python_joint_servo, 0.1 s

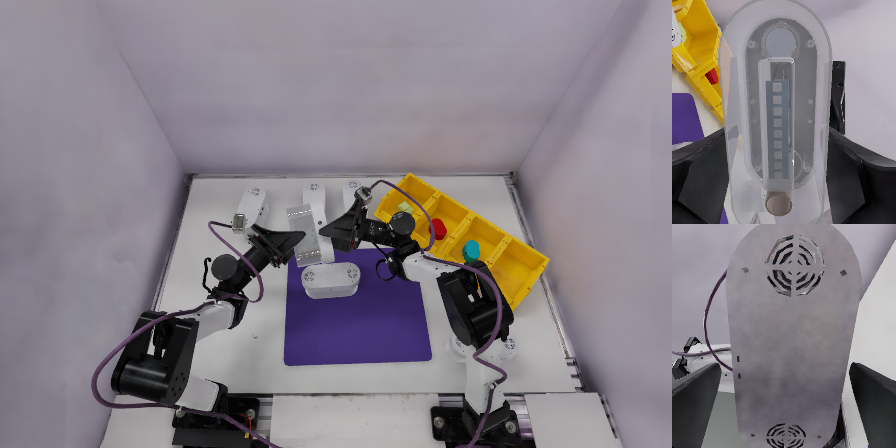R joints 26 121 72 62 -55 85, 377 62 234, 13 98 13, 28 9 -96, 94. L joints -11 88 29 68 30 -80, 367 124 233, 76 -64 13, -25 -10 96, 62. Camera -83 6 989, 55 3 -84, 4 -100 -1
right.servo_j([0.458, 2.111, 1.253, 1.084, -0.960, 1.483])
right.gripper.move(0.094)
left.servo_j([-0.184, 1.540, 0.512, 1.181, 0.521, -1.402])
left.gripper.move(0.062)

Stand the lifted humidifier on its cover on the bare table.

right.servo_j([0.458, 2.112, 1.252, 1.082, -0.960, 1.483])
right.gripper.move(0.095)
left.servo_j([-0.190, 1.541, 0.511, 1.210, 0.512, -1.408])
left.gripper.move(0.021)
